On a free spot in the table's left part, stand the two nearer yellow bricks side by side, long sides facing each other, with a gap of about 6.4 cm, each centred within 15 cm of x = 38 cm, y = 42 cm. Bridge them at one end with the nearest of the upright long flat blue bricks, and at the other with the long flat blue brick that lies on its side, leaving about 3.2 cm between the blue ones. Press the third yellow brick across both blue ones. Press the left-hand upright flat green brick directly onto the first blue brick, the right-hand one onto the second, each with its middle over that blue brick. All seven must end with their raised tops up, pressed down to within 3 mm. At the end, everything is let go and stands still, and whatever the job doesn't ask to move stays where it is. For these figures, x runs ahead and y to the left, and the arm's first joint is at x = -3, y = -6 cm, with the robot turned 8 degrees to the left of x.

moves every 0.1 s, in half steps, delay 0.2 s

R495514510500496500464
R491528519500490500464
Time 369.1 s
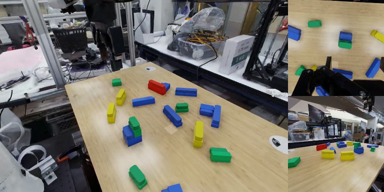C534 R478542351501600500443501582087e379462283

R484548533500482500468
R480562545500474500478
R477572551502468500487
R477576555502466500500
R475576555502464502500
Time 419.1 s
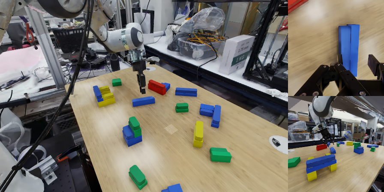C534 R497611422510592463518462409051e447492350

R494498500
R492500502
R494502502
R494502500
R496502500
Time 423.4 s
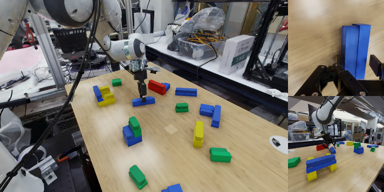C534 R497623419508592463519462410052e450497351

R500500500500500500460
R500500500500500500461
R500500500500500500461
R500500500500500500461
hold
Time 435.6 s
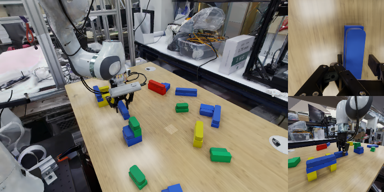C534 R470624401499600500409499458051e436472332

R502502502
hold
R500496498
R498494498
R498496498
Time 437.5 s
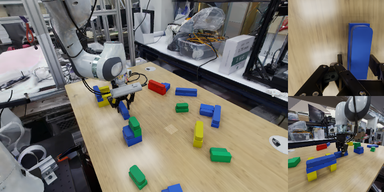C534 R471625402499600501409500458051e437473334

hold
hold
R500500498500500500460
R500500498500500500460
R500500500500500500460
R500500500500500500461
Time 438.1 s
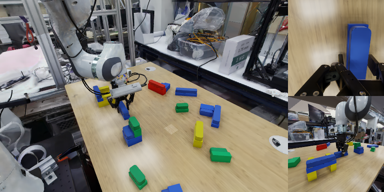C534 R470625401499600500409500458038e437473334

R500500500500500500468
R500500500500500500469
R500500500500500500469
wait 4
R493484490
R487466481
R485442485
R485422491
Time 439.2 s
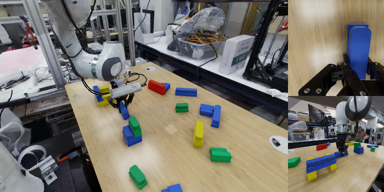C534 R470624401500600500409500458031e436471332

R482410507
R481406519
R474414535
R468424548
R461442564500494504490
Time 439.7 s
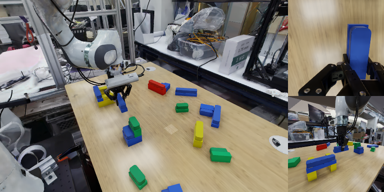C534 R468610402501600500409501459031e428466327

R456458576500496506490
R448476585500498506490
R445490589500500506490
R443504591500500506490
R443516591498500506490
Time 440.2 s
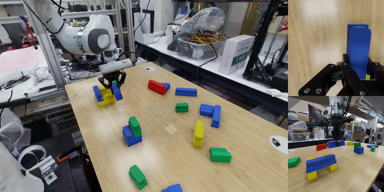C534 R461600413503600501410503457031e423464326

R447524591498500506490
R451528591496500506490
R466526572498500506490
R471528566
R477528557
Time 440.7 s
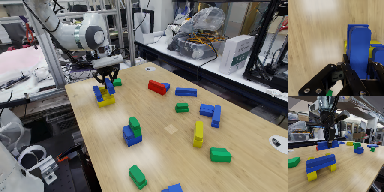C534 R450601426501600501410502457031e424467332

R477528555
R478526547
R484530539
R492532530
R497534526
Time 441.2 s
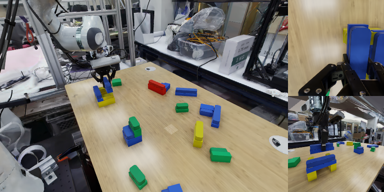C534 R446604432501600502410501457031e426470336

R499534524
R499532524
R499532522
R499530522
R501526522
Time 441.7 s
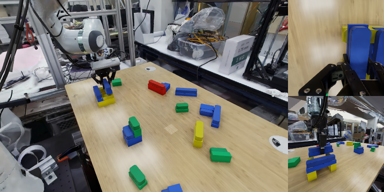C534 R445607433500600500410500457031e428472339

R501520524
R501518526
R501518526
R501516522
R501514516
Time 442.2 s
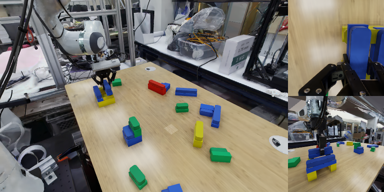C534 R445609434500600500410500457031e429473340

R503508510
R502506508
R500504506
R500502504
hold
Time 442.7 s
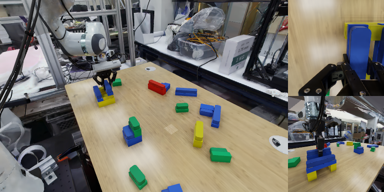C534 R446610436499600501410500457031e430474342

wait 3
R502500498
R502502496
R502506498
R502510498
R500514498
R500516500
R500518500
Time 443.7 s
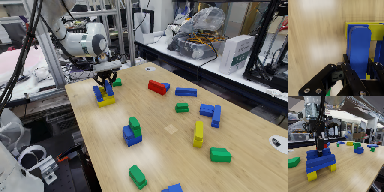C534 R446611436500600501410500457031e430475343

R500520500
R500522500
R498524500
R498524502
R498524500
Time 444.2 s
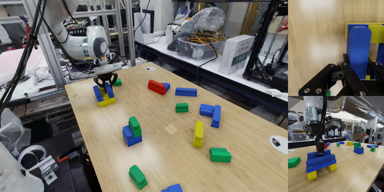C534 R446615436500600501410500457031e431476344

R498520500
R498524500
R498530500
R498534498
R498534498
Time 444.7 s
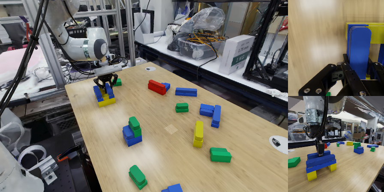C534 R446616436500600501410501457031e431477345

R498534498
R498534496
R498534496
R498534496
R498534496
R498534496
R498534496
R498516498498500502520
R498500498498500502520
R495480486498500502520
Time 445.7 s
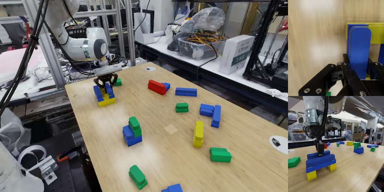C534 R446616436501600501410501457031e431477345

R493460474498500502513
R496434470
R500410466498502502500
R517408449496506502500
R533414436496506504500
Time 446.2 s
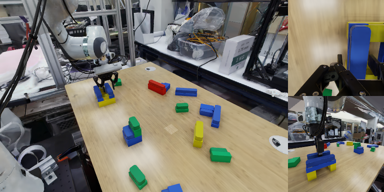C534 R447611437501600502409502458051e430475342

R550438423496508504500
R558458419496508504500
R562474419496510506500
R562484421496510506500
R562488423496510506500
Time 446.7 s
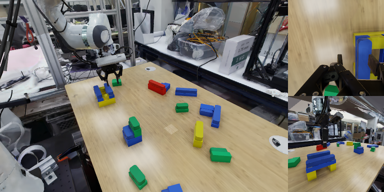C534 R458601429502600502406503465051e428470335

R562488427498510506500
R560486425498512506500
R558486425498512506500
R556486423498512504500
R556486421500512504500
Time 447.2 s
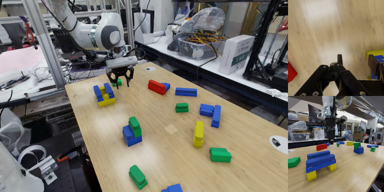C534 R474601419502600501403502474051e430468331

R554486421500512506500
R556486423500512506500
R556486423500514506500
R554486425500514506500
R554488425502514506500
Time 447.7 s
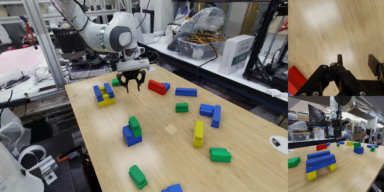C534 R489600408502600500401502485051e432468327

R552486427502514506500
R554486427502514506500
R554486431502514506500
R555486433502514506500
R557486437502512506500
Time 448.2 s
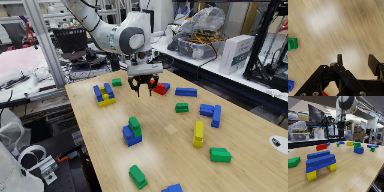C534 R503600395502600499400502496051e435467324

R559486439502512506500
R559488441502512506500
R559492441502514508500
R559496443503514510500
R561498445503512510500
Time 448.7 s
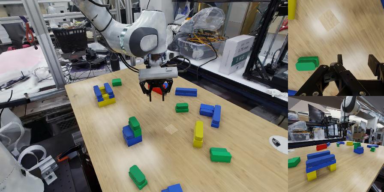C534 R517598383504600499400504507051e438468321

R563500447503512510500
R563502447503512510500
R565502448505512510500
R565502448505510510500
R565502448504510508500
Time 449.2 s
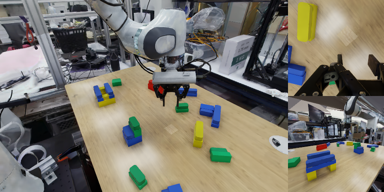C534 R531597371504600499402504518051e442470319

R565502450504508508500
R562502455505508510500
R542502470505504510500
R535502474505502510500
R529502480505502510500
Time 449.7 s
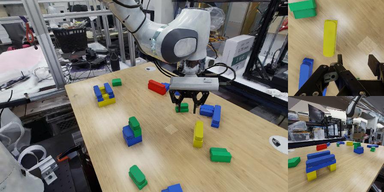C534 R544597361504600498403504526051e448472318

R525500483507500510500
R523500483506500508500
R519500485506500508500
R513500487506498508500
R508500492507498510500
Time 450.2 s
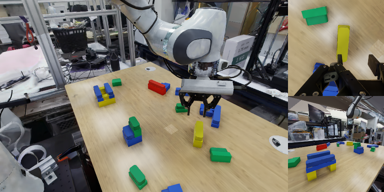C534 R551597356504600498404504529051e451475317

R506500494507498510500
R506502494507498510500
R508502492506498508500
R502502496506498508500
R498502498506498508500
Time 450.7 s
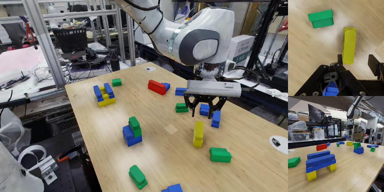C534 R554597354503600498405504530051e453476317

R492500502506496508500
R490500505506496508500
R490500505506496508500
R492500502504498508500
R496500502502498506500
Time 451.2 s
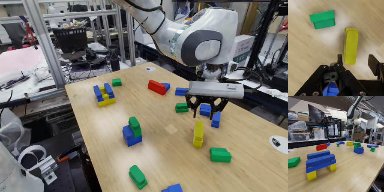C534 R554597353502600499404502529051e454476317

hold
R498502504
hold
hold
hold
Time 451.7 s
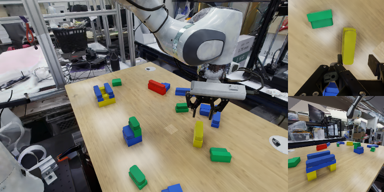C534 R554597354499600500404499529051e455477316

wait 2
R502516498
R502534500500504500500
R504562500500506498500
R508578502502508498500
R512568501502508496500
R510562501500508496500
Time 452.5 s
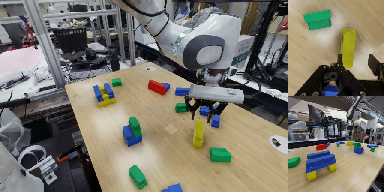C534 R553603354498600500404498529051e457479317

R512552501500508496500
R512544503500506494500
R512540503500506494500
R510534503500506494500
R510528503500506494500
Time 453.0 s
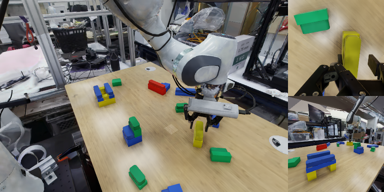C534 R553614353497600501405497530051e461483318

R510524503500506494500
R510522503500506494500
R510522503500506494500
R510522503500506494500
R510516501500504494500
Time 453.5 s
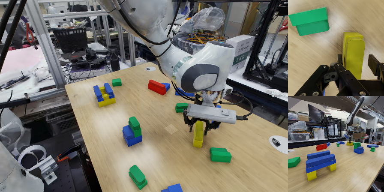C534 R553618353498600501405497530051e463486319

R508510502500504496500
R508506502500504496500
R508502502500504494500
R508502502500504494500
R508502502500504496500
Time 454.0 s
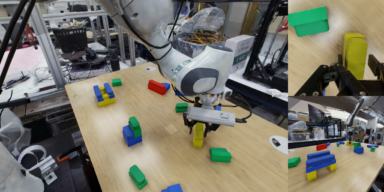C534 R554620354498600501405497531051e464487319

R504502500
hold
hold
hold
hold
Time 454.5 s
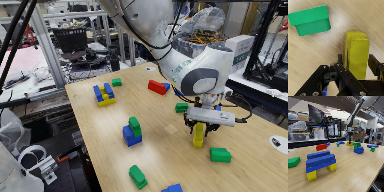C534 R555620354499600502405499532051e464487319

hold
R498500498498500498460
R498500498498500498460
R498500498498500500460
R496500498498500500462
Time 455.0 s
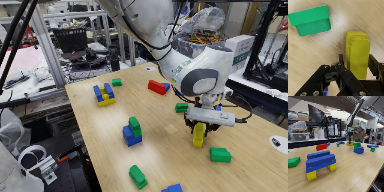C534 R555620354500600501406499533038e464487319

R498500498498500500468
R498500498498500500469
R498500498498500500469
hold
hold
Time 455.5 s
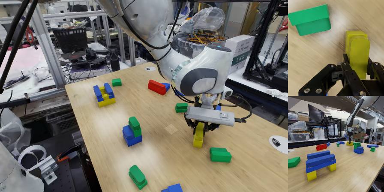C534 R555620354500600501406500533031e464487319

hold
hold
R484482495
R472462491
R456444504500504500490
R445426519500506500490
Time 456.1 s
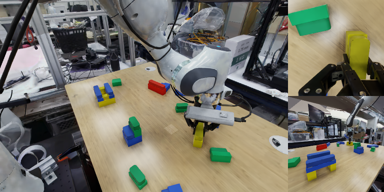C534 R554620354500600500406500533031e462486320

R436424535500508500490
R426430546500510502490
R423442550500512502490
R421452552500512502490
R421460552500512502490
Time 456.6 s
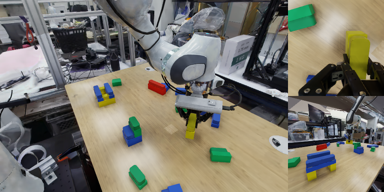C534 R545611361501600500408501538031e455479320

R423464552500512502490
R421466552500514502490
R419468550502514502490
R417468550502514500490
R415468553502514500490
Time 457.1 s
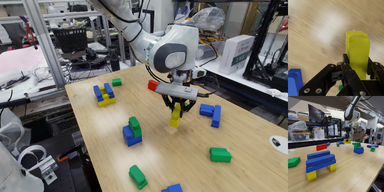C534 R532607372500600500411500546031e448474323

R417468552502516500490
R417470554502516498490
R419470554502516498490
R421470554502516498490
R421470552502516498490
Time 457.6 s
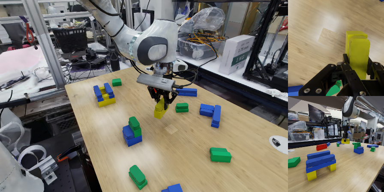C534 R516604382499600499416499555031e440470325

R423470552502516498490
R423472552502516498490
R423472552502516498490
R421472554502516498490
R421472554502516498490
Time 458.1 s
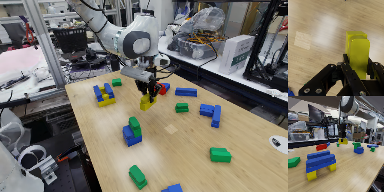C534 R502602393499600499423500564031e434468326

R423470554502516498490
R423470552502516498490
R423470552502516498490
R423472550502516500490
R423472550500516500490
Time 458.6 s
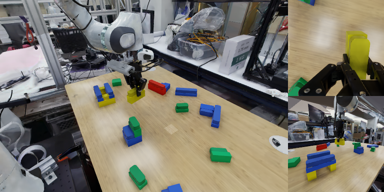C534 R487599404500600500430500572031e429466327

R423472550500516500490
R423470550500516500490
R421470550498514500490
R423470550498514500490
R423468552498514502490
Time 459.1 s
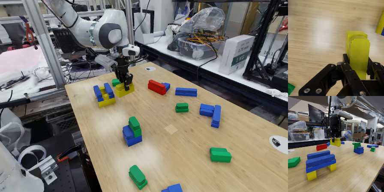C534 R472597415501600501438499579031e424465329

R425468556498514502490
R427468558498514502490
R427470558498514500490
R427474560498514500490
R427478562498514502490
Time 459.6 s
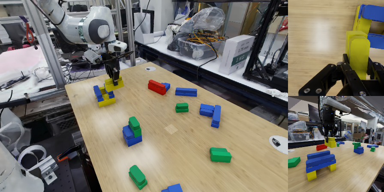C534 R457594425501600502446499584031e421465330

R427484564498512502490
R427492566496512502490
R429500566496510502490
R449502551496508502490
R458510546496506504490
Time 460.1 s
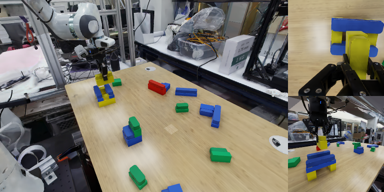C534 R442592434502600502453499588031e418466333

R468514540496506504490
R470516540496506502490
R474514535
R480516529
R487516523
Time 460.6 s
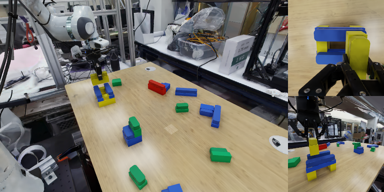C534 R435595440501600501457499590031e418469338

R495516518
R497516518
R497516520
R497510520
R497508520
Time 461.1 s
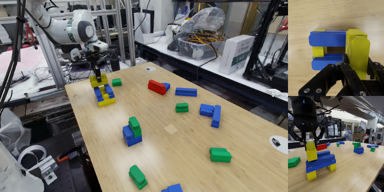C534 R434599440501600499457501590031e419470341

R499508520
R499504520
R499502520
R499500522
R499498522
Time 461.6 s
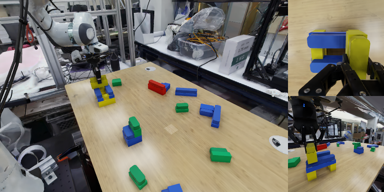C534 R434601440501600499457501590031e419471342

R499498520
R499500512
R498500506
hold
hold
